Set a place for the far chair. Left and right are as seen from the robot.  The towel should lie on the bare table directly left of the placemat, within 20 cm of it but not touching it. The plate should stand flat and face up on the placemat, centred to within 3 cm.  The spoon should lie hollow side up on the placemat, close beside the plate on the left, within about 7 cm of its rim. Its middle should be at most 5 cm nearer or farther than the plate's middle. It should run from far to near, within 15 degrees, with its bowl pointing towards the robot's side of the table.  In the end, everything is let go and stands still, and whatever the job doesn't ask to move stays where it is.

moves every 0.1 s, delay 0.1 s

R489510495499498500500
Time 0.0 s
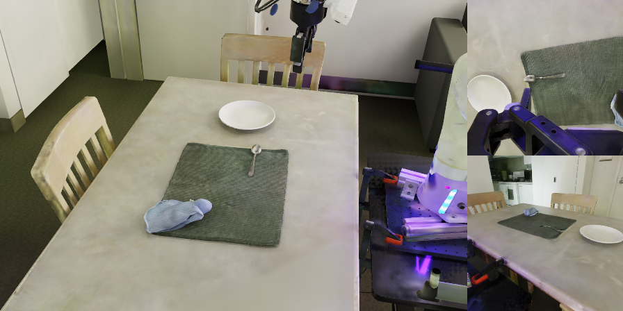C535 R537630526503599516466516407088e655554500

R479519491499497500500
R470528487498495500500
R465533484498494499500
R463535484497494499500
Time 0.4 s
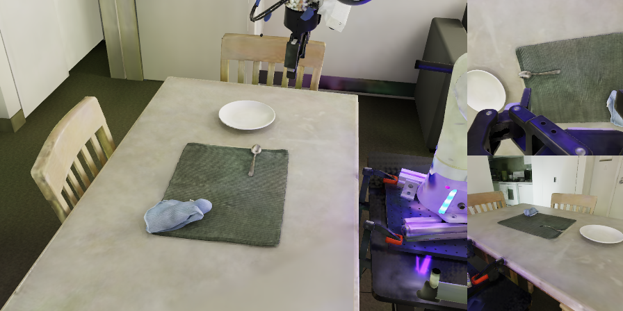C535 R532634524501599516469516406088e651553500

R462535483497494499500
R470523488497495499500
R469521487497495499500
R466521487497493499500
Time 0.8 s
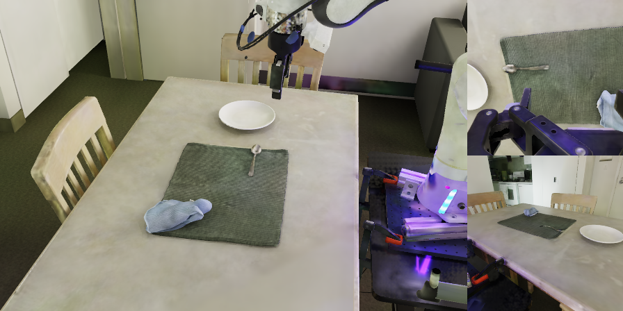C535 R524645520500599515474514405088e641552502

R462524485497492499500
R469519488497493499500
R467521488497493499500
R464522487496492499500
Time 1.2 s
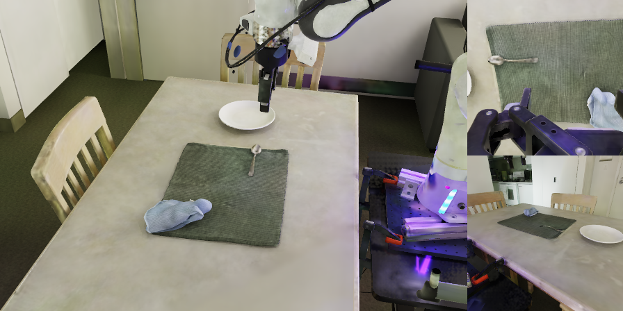C535 R516652517499599513480512403088e633552504

R460525485496491499500
R467520488497493499500
R466522487497493498500
R464524486497492499500
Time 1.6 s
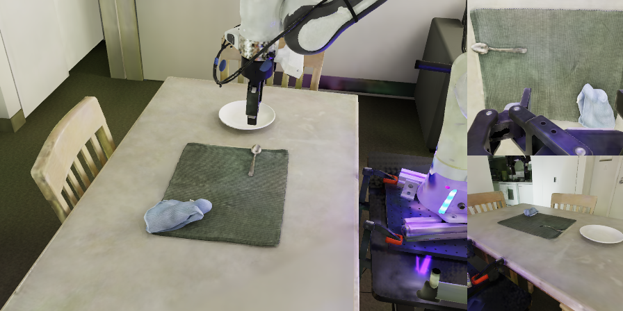C535 R508659513499599510486510401088e623553506

R460526485496490499500
R467521488497492499500
R465523489497492498500
R463524488497492499500
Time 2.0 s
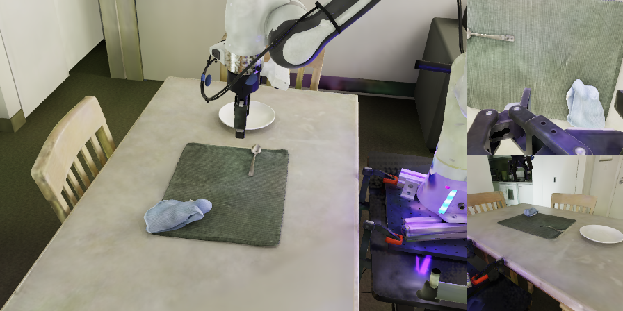C535 R500667509499600508493508401088e613556507

R459527486497491499500
R466521489498492499500
R465523488498492499500
R462524488498492499500
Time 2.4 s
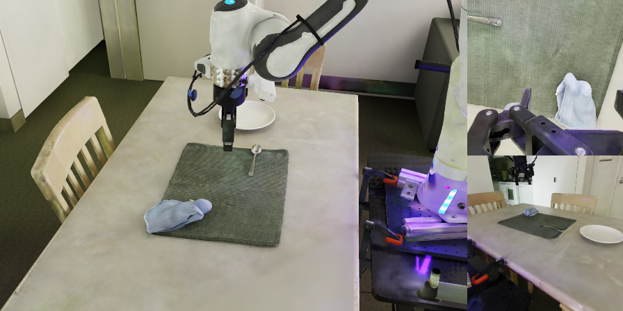C535 R493674506499600505500505400088e604560508

R458527487498491499500
R465522491498493499500
R463524491499492499500
R461526490499492499500
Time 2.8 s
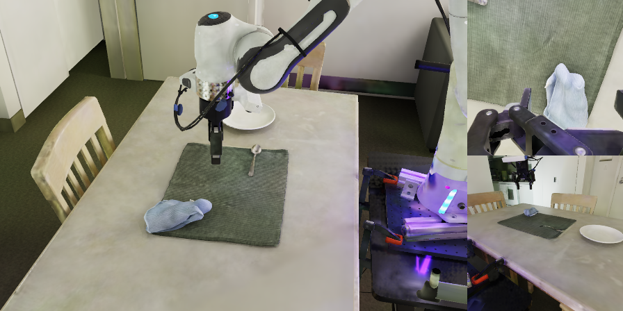C535 R485681502500600502506502400088e594565509

R459527489499492500500
R464523491500493500500
R467521493500494500500
R470517494500495500500
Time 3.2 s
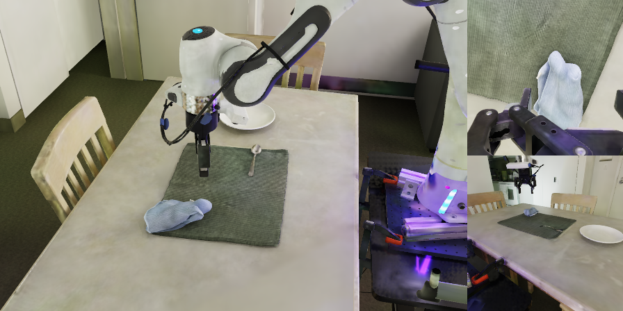C535 R477689498500600500512500401088e586571510

R472514495500495500500
R475512496501495500500
R478510497501496500500
R481508498501496499500
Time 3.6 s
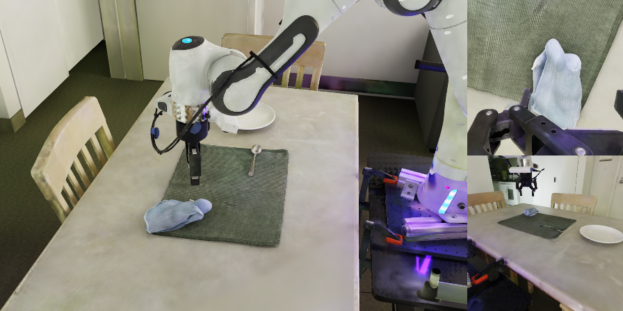C535 R472693496500600499514499401088e580576510

R483507499501497499500
R485506499501497499500
R486506499501497499500
R487505499502497499500
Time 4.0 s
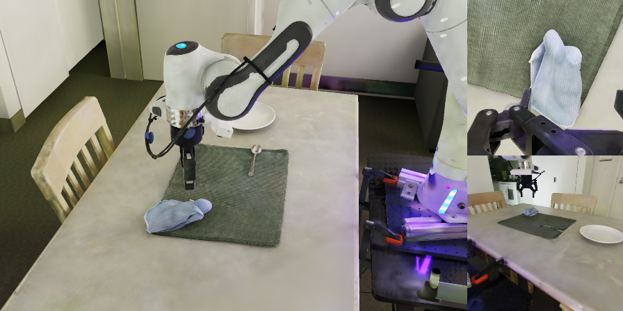C535 R468696495499600498516498401088e578579510

R489503500502497499500
R491502501502497499500
R493500502502497498500
R495499503502498498500
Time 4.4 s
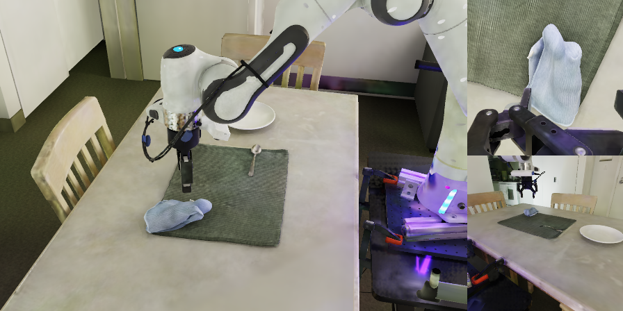C535 R467697494499600498517498401088e576581510

R495499503502498498500
R496499503502498498500
R496499502
R497500501
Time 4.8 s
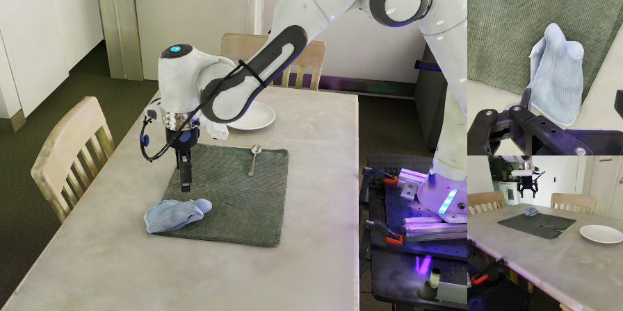C535 R466697495500600499518499402088e576582510

R498501500
hold
hold
hold
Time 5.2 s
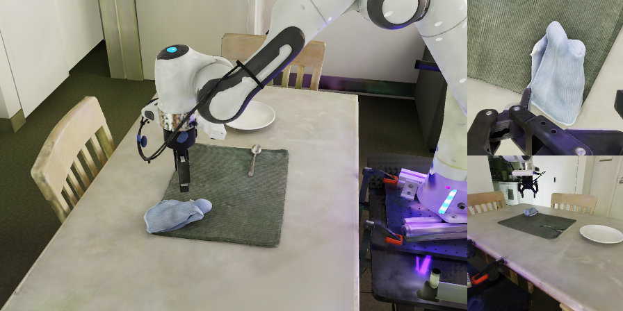C535 R465697495501600500518500402088e575583509

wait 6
R503513501506500502500
R506527502513500503500
R507538502519501504500
R507545499522502506500
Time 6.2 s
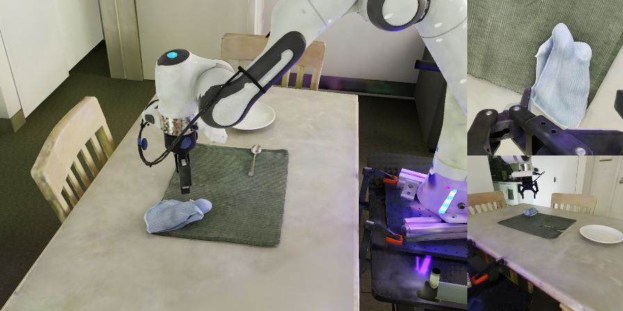C535 R466700496501600507520507402088e574584507

R505545498520503506500
R503541500516503506500
R501534502512503506500
R499525505509503505500
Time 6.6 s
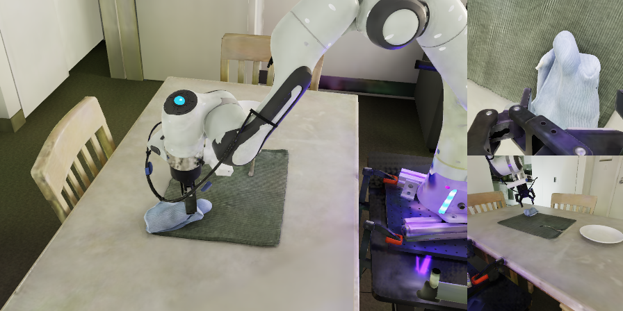C535 R468712495498596528520528406088e571588499

R498520505505503504500
R497517503502503504500
R495516502500502504500
R495515501499502503500
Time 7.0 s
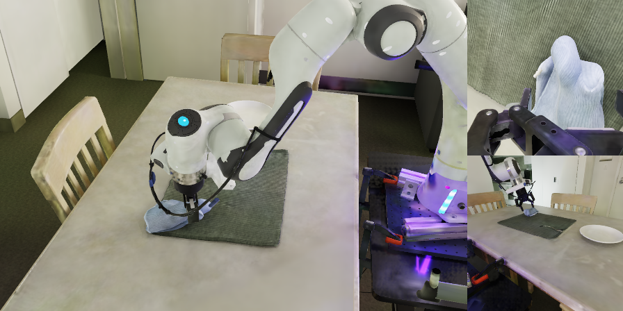C535 R469718496497594534519534408088e570591496

R495515500499502503500
R495515499499502503500
R495515499499502503500
R495513499500502503500
